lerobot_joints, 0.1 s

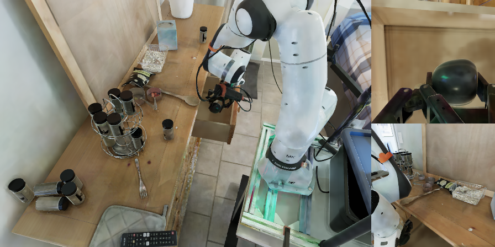R joints -22 26 -19 -140 65 151 -20, 339 -280 171, 21 23 -95, 96 15 25, 56. Camera 169 579 1074, 24 -60 -77, -93 -37 0
{"j1.pos": -21.9, "j2.pos": 25.5, "j3.pos": -19.1, "j4.pos": -139.8, "j5.pos": 65.0, "j6.pos": 150.8, "j7.pos": -19.8, "grip.pos": 64}

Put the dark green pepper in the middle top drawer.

{"j1.pos": -25.5, "j2.pos": 34.1, "j3.pos": -14.1, "j4.pos": -133.9, "j5.pos": 74.6, "j6.pos": 150.8, "j7.pos": -27.9, "grip.pos": 19}
